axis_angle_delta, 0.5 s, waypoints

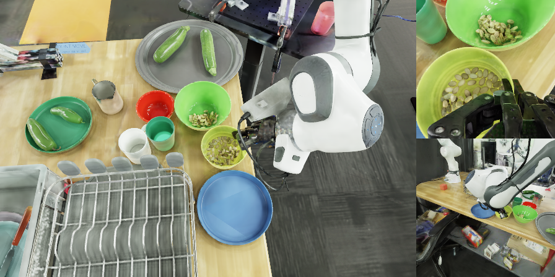R 582 180 59, -3 -66 -75, -93 30 -22, 6. Camera 912 284 706, -38 -23 -89, -51 86 0

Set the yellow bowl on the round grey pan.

position: -0.5 -5.1 11.0; rotation: 0.93 0.01 -0.37 13.1; gripper: 0.0
